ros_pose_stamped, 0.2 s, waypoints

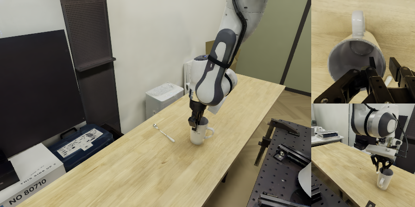R 466 -187 114, 0 -7 -100, -6 100 -7, 26. Camera 174 546 707, 50 -69 -52, -81 -58 0
pose: {position: {x: 0.4662, y: -0.1872, z: 0.1141}, orientation: {x: -0.029, y: 0.999, z: -0.034, w: 0.001}}
gripper: {position: 0.0256}

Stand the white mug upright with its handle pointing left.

pose: {position: {x: 0.4644, y: -0.1865, z: 0.1163}, orientation: {x: -0.028, y: 0.999, z: -0.034, w: 0.000}}
